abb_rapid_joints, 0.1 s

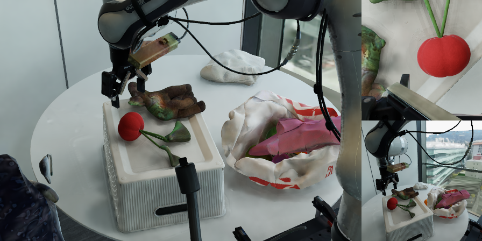R joints 26 23 -3 -105 0 128 -2, 592 251 272, 0 -1 -100, -42 91 -1, 88. Camera -501 641 1017, 73 -36 -57, -44 -90 0
MoveAbsJ [25.7,22.6,-2.9,-104.6,0.2,128.0,-1.8], vmax, fine, tool0;
g_MoveTo 88.2;

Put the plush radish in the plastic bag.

MoveAbsJ [25.2,23.3,-2.4,-105.3,0.1,129.6,-5.8], vmax, fine, tool0;
